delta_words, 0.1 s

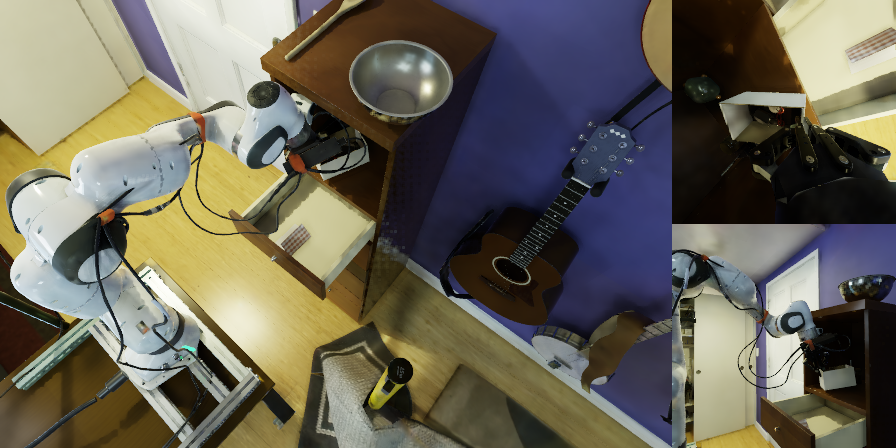R -53 975 704, 27 94 23, -87 34 -35, 9. Camera 1284, 0 89 45, 100 0 0

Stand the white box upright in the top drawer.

R left 4 up 8 near 7 tipaway 0 open 1
